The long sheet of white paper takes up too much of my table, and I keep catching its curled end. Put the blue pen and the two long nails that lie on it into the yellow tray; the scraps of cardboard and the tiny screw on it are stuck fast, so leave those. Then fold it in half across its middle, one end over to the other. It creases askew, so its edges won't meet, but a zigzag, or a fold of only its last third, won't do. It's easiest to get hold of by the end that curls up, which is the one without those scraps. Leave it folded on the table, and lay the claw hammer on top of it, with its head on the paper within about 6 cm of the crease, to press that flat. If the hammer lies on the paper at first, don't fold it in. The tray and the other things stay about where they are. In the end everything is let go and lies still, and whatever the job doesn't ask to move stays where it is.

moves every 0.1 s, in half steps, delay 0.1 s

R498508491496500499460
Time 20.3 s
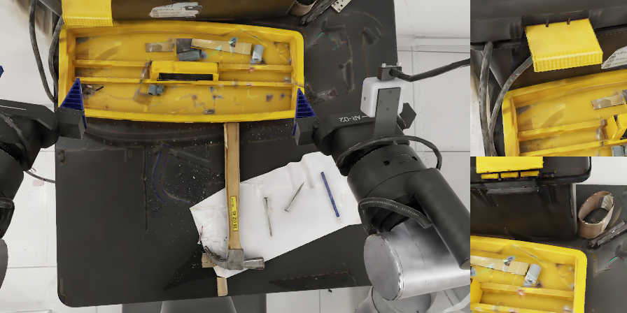C582 R553645288485558580599503516104e564641184 L449644290513556581599498486104e437642183

R497518481490500498460
R493534461480502497460e535494499
R490546448474502497460e546492499
R489564429465500493471
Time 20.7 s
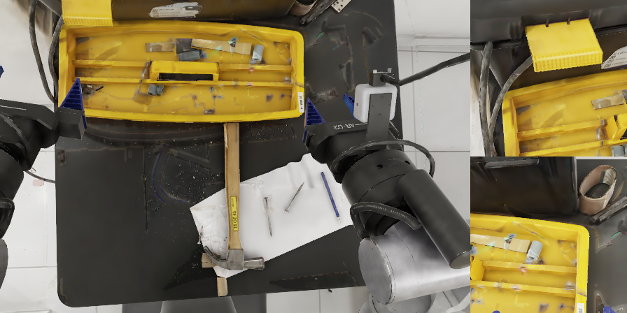C582 R552650283487566574599504515052e567640184 L449644290513556581599498486104e437642183

R484574416456502493486
R482580409454502493500e523494508
R480582408454502493500e576478519
R487584406451500490500
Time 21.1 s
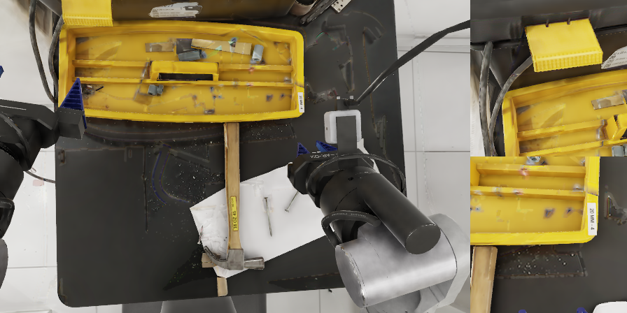C582 R549665265491586551599504511030e573639185 L449644290513556581599498486104e437642183

R487584406451500490500
R492582409453500488500
R488580408455500491500
R494566426463500493500
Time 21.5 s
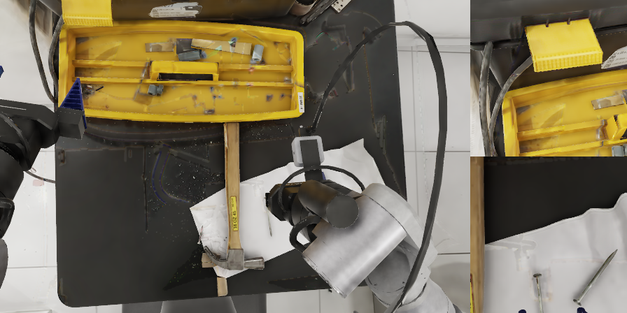C582 R545682246496598518600502509030e589631193 L449644290513556581599498486104e437642183

R495556439468500494500
R496538458478502497500e505490522
R495524470484502498500e511486523
R502512490493500496500
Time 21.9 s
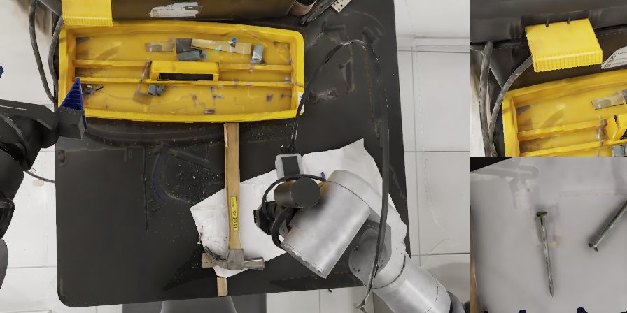C582 R544692234499600498600501508030e589630197 L449644290513556581599498486104e437642183

R502504499
hold
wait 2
R498514500500498500500
R496530499500494500500
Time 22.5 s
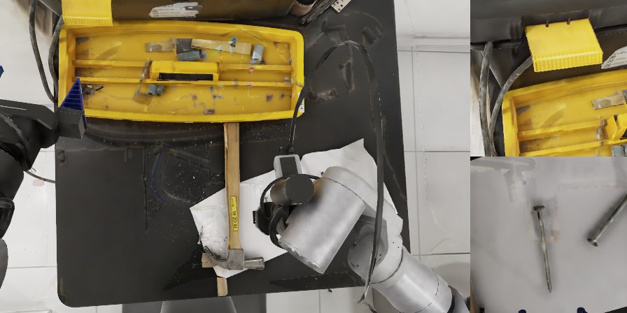C582 R544694233500600496600500508030e590629198 L449644290513556581599498486104e437642183

R495552495500490500500e511492507
R494568490500490500500e508492508
R501556494499492498500
R499542496498492500500
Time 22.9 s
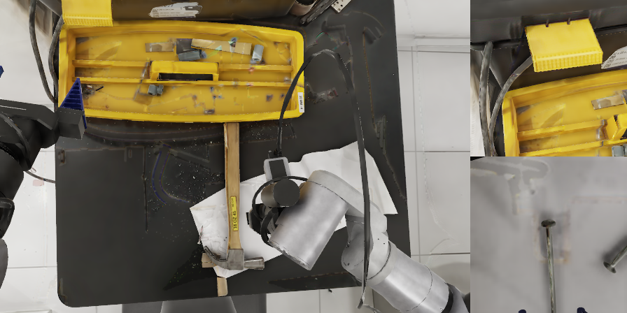C582 R543704232500600496599500514030e591628199 L449644290513556581599498486104e437642183

R496528499
R497520495
R499510498e504494509
R499504498e506492510
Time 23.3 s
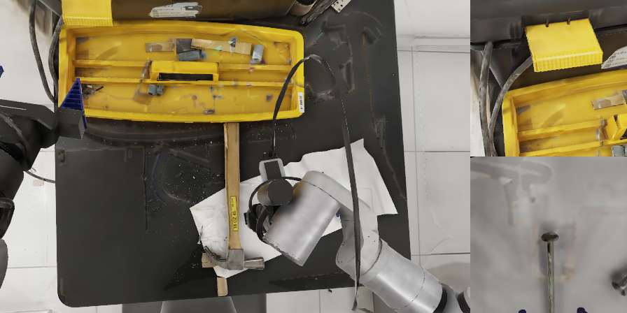C582 R542709232500600496599501517030e590629199 L449644290513556581599498486104e437642183

R503500503
hold
R502502500
hold
R500504500
R500504500
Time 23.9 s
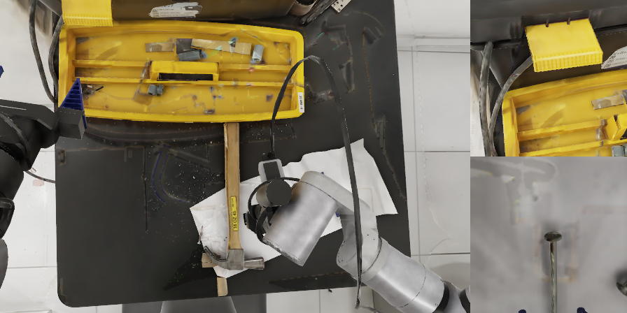C582 R542710232500600496599501517030e591628200 L449644290513556581599498486104e437642183

R500504500
R500504500e505492512
R500504500e507490512
R502504500
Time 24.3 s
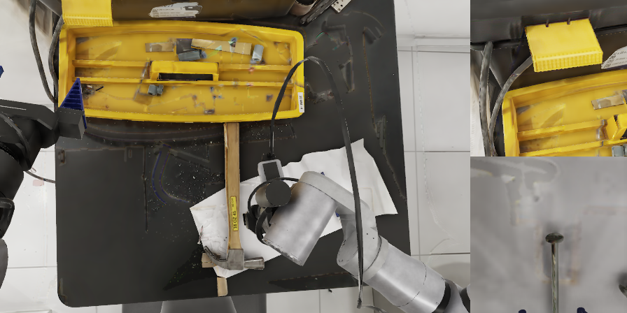C582 R542710232500600496599501517030e591627201 L449644290513556581599498486104e437642183

R500504498
R500504500
R500504500
R498504500
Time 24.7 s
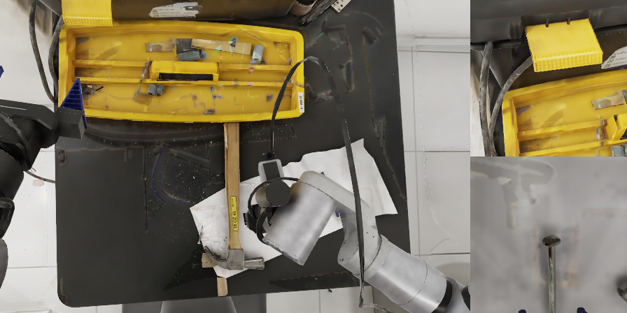C582 R542711232500600496599500517030e591627202 L449644290513556581599498486104e437642183

R498504500
R498504500
R498504500
R499504498
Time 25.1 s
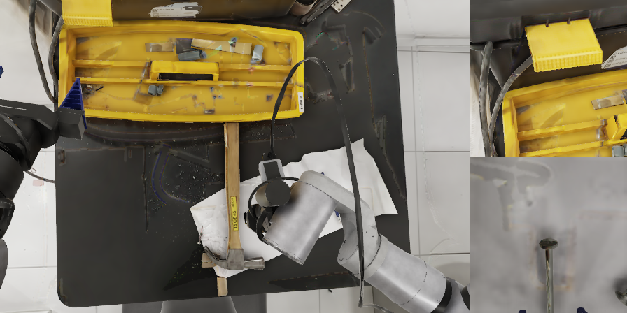C582 R543712232500600496599500517030e591627202 L449644290513556581599498486104e437642183

R497506497e502496507
R497506497e502494509
hold
R502504500
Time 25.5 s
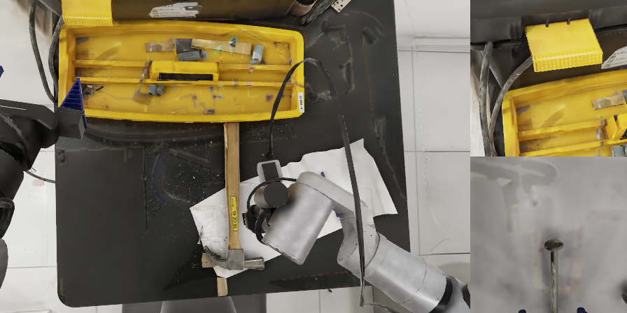C582 R542712232500600496599501517030e591626202 L449644290513556581599498486104e437642183

R500504500
R500504500
hold
R500504500
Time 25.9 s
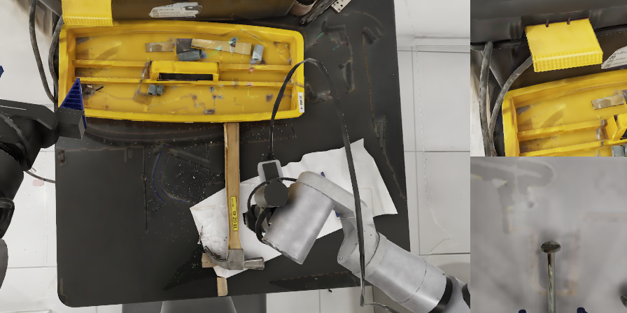C582 R542713232500600496599500517030e591626203 L449644290513556581599498486104e437642183

R498504500
R498504500
R498504500
R498504500
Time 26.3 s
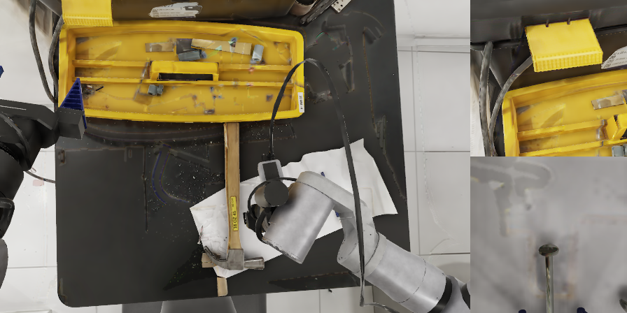C582 R543714232500600496599500517030e591626203 L449644290513556581599498486104e437642183

R500500500
hold
R500498500
hold
R500498500500500500470
R498498500500500500470
R498498500500500500483
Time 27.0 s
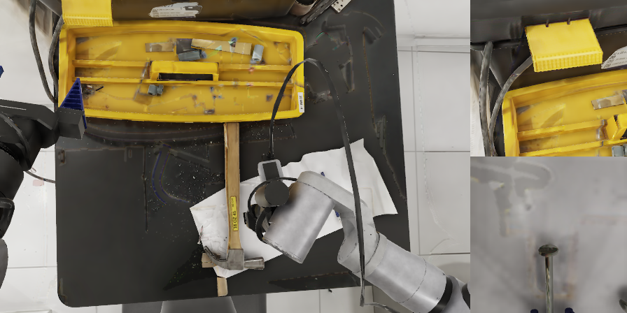C582 R543714232500600496599500517012e591626203 L449644290513556581599498486104e437642183

R498498500500500500494
R500500500500500500494
R500500500500500500494
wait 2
R500486500
R500472500
R499448512502508500494
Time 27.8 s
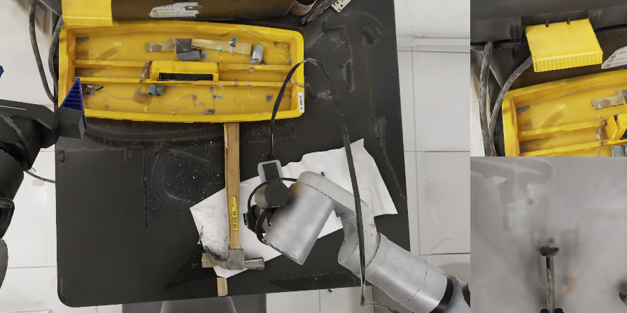C582 R542712232500600496599500517006e592626203 L449644290513556581599498486104e437642183

R498432522501518502494
R494442550503536503494
R493458570505552503494
R490476590507568506494
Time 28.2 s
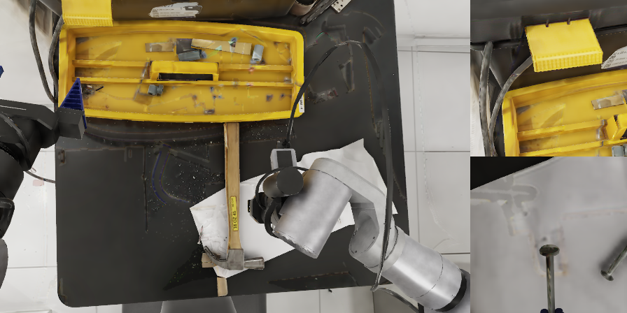C582 R542700238499600497600501497006e592624206 L449644290513556581599498486104e437642183

R489488600507580506494e478496530
R490492605504582507494e473496534
R490490605506582508494
R490492605507584506494
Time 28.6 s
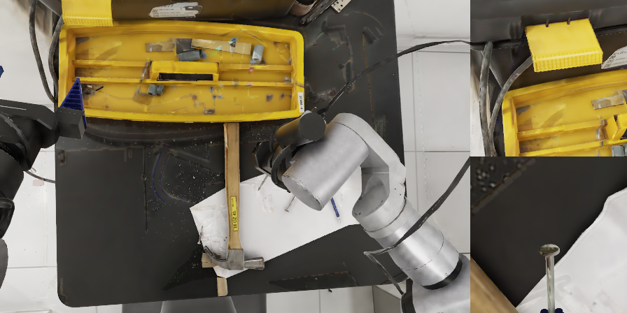C582 R540697259494600504582507443006e587624211 L449644290513556581599498486104e437642183

R488492604504582507494
R489492602504580507494
R490494598505578505494
R489508586505566505494
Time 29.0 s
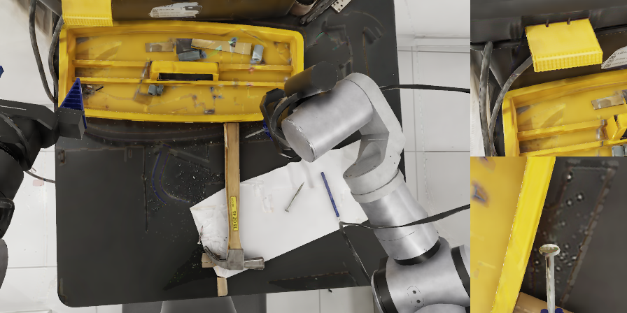C582 R538696280495599511534513407006e577624218 L449644290513556581599498486104e437642183

R492522574505554505494
R496544548501534502494
R497558530500518502494
R499552514498508500494
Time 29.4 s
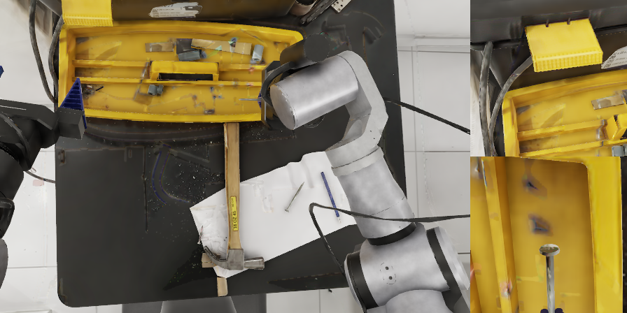C582 R536702294496599516501516401006e568622223 L449644290513556581599498486104e437642183

R500540506
R499526504500500500514
R500518500500500500511
R500508500500500500508
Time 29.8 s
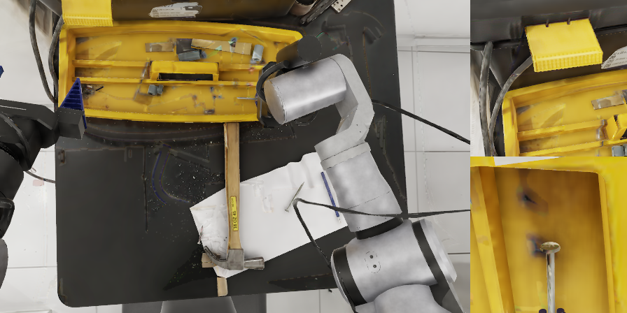C582 R536709295496599516498516401012e563621225 L449644290513556581599498486104e437642183

hold
hold
hold
R499488498
R499476496
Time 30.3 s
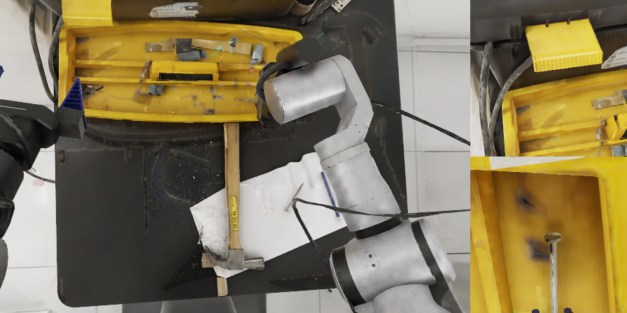C582 R536709295496599516498516401016e564621225 L449644290513556581599498486104e437642183

R505454489500498498500
R507438481500496498500
R513442464501482496514
R518454445500472494514
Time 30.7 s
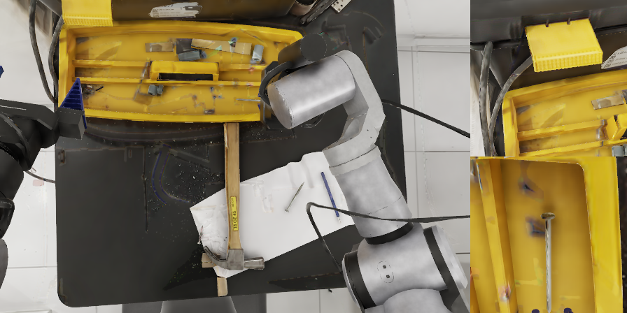C582 R536699292497599515502515401019e569622222 L449644290513556581599498486104e437642183

R529476417499460489508
R536490400497448489500
R542500383495440486500
R543498379498438485500
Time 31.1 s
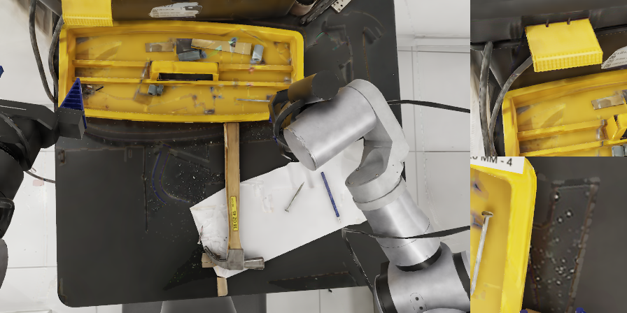C582 R543695275500599513534513407029e582625213 L449644290513556581599498486104e437642183

R542500376496438484500
R539500380496438484500
R532500399497448487500
R528500414497458489500e555470469
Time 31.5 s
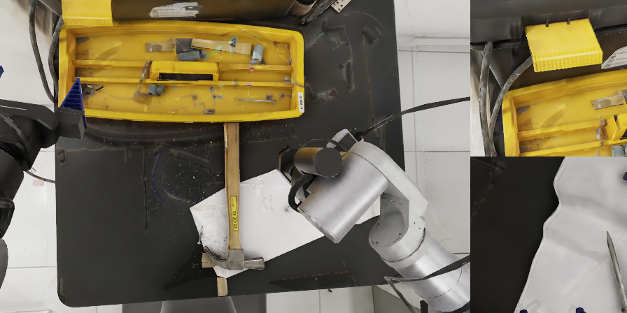C582 R551694251505599512572505431029e595623202 L449644290513556581599498486104e437642183

R521500441498472493500e543470486
R514500460499480496500
R505500479499490498500
R502500490
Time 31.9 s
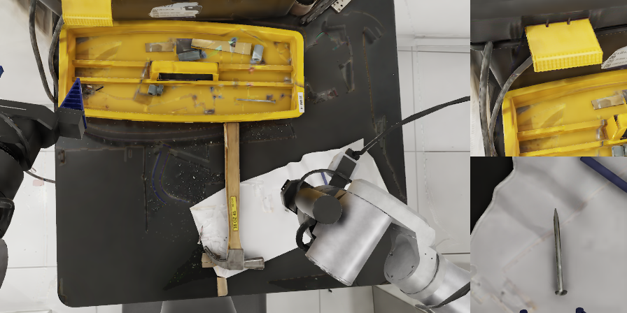C582 R555694241507599512584501445029e603619198 L449644290513556581599498486104e437642183

hold
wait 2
R502512500
R502522500
R504546501
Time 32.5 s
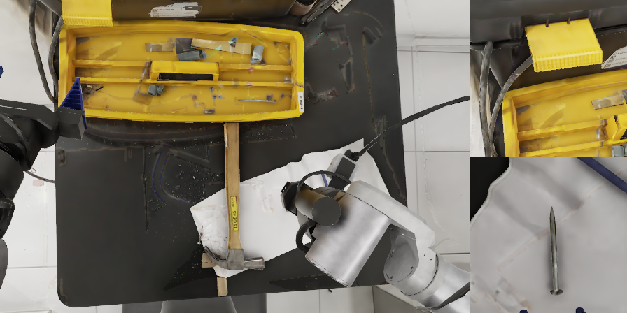C582 R555695241508599512584500446029e603619197 L449644290513556581599498486104e437642183

R506564501
R506564500500498500500
R506558500
R504544499
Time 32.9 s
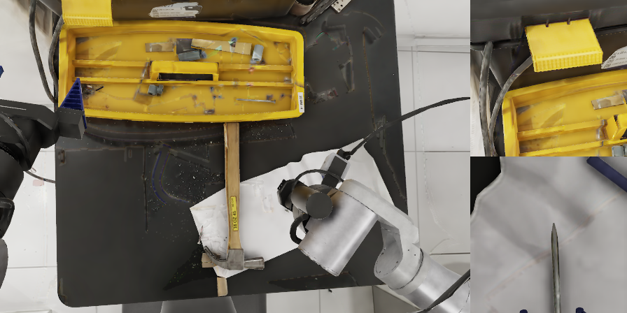C582 R556707242507599513585501447029e601622196 L449644290513556581599498486104e437642183

R504532499
R502522499
R502516499
R500510498498500500471
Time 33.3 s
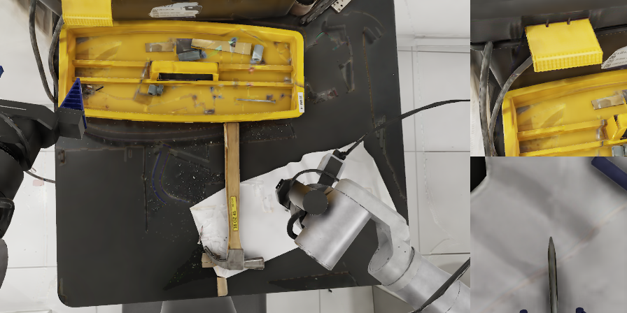C582 R557712242507599513585501447029e599623195 L449644290513556581599498486104e437642183

R500504498498500500471
R498502500500500500484
R500500500500500500492
R500500500500500500492
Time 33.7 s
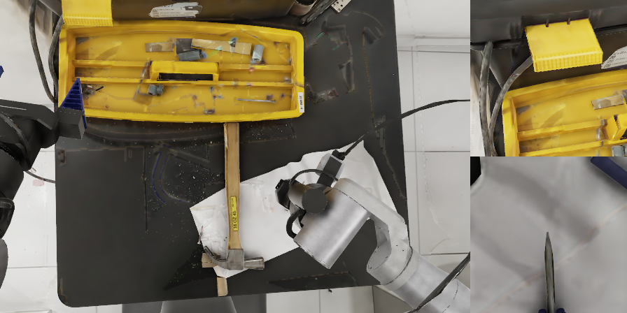C582 R557713242508599512585500447008e599623195 L449644290513556581599498486104e437642183

R498500500500500500492
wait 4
R500486500
R500472500
R495446513504506501492
R486430521505510503492
R463440546511522507492
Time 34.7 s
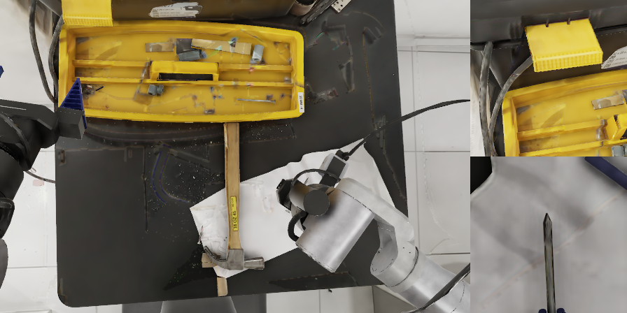C582 R555706242507599512583501444008e599623197 L449644290513556581599498486104e437642183

R449458563513536505492
R427474585518548509492
R417484601522558512492
R411488605521562514492
